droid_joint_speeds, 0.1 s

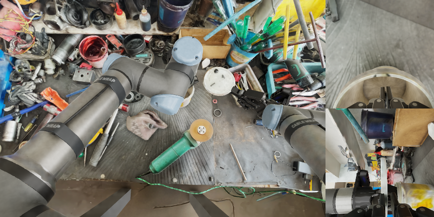R joints -98 -117 -115 -129 203 -90, 551 -267 145, 51 86 0, -1 0 -100, 13. L joints -112 -123 -88 -57 89 -43, 576 -79 65, 3 -2 -100, 35 -94 3, 5. Camera 305 -19 793, 26 1 -97, 3 -100 0

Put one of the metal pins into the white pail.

[0.00, 0.00, 0.00, 0.00, 0.00, 0.00, 1.00, 0.00, 0.00, 0.00, 0.00, 0.00, 0.00, 0.98]
